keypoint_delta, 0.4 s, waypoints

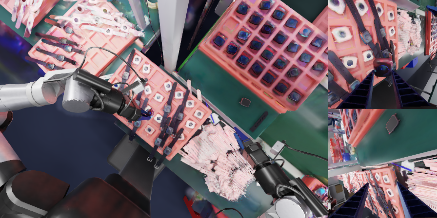R 302 617 -120, -25 64 73, 35 76 -55, 60. L -74 623 -49, 65 70 -29, 49 -68 -54, 36. Camera 801, -1 100 -4, 100 1 0

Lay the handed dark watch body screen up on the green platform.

R455515479479427511426457524 L537502499511460486556443486
